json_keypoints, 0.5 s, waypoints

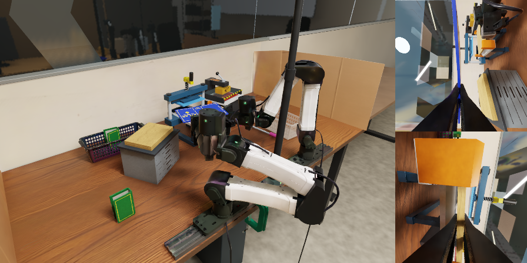R 368 -31 172, 95 27 -13, 11 7 99, 9. L 194 193 279, 87 -49 0, -1 -1 -100, 3. Camera -414 679 646, 69 -55 -47, -62 -78 -1
{"right": {"points": [253.5, -63.5, 187.1, 366.3, -31.7, 157.6, 369.6, -29.7, 186.5]}, "left": {"points": [89.2, 252.2, 279.5, 193.6, 193.1, 267.9, 193.8, 193.3, 291.0]}}

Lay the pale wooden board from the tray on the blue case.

{"right": {"points": [251.7, -64.0, 230.9, 366.3, -30.8, 214.4, 367.3, -30.5, 234.3]}, "left": {"points": [89.3, 252.2, 279.4, 193.7, 193.1, 269.3, 193.8, 193.3, 289.3]}}
